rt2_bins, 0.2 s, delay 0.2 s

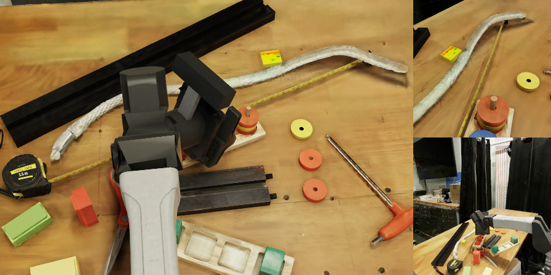R 619 22 35, 66 -59 -47, -67 -74 -1, 48. Camera 150 -1 777, 52 5 -85, 9 -100 0

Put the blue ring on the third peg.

0 128 128 128 128 128 128 87
